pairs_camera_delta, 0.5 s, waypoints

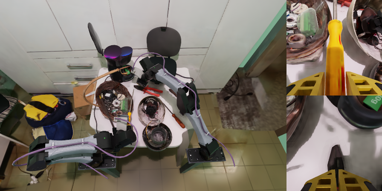R -30 -93 1088, -48 22 85, 41 -80 44, 0. L -89 167 884, 22 -35 91, 98 5 -21, 20. Camera 957, -2 -53 -85

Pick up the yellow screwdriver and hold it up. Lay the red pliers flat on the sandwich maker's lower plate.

R: position x=-1 y=+7 z=+27 rotation rx=+4.1 ry=+1.3 rz=+3.5 grip=+48 | L: position x=+0 y=+0 z=+0 rotation rx=+0.0 ry=-0.1 rz=+0.1 grip=-20
